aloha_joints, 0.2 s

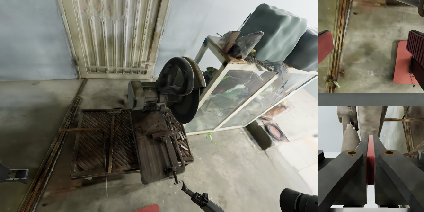R joints -149 100 91 -89 150 69 -67, 198 -277 16, 74 67 -7, -5 -5 -100, 0. L joints 50 71 -95 -113 -48 142 -51, 374 469 178, 0 1 -100, 2 -100 -1, 86. Camera 185 111 864, 56 -35 -75, -26 -93 25
[0.879, 1.237, -1.652, -1.969, -0.842, 2.481, -0.884, 1.00, -2.601, 1.742, 1.589, -1.553, 2.623, 1.204, -1.169, 0.00]

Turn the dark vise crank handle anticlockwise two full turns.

[0.879, 1.237, -1.652, -1.969, -0.842, 2.481, -0.884, 1.00, -2.631, 1.723, 1.597, -1.605, 2.625, 1.195, -1.143, 0.00]
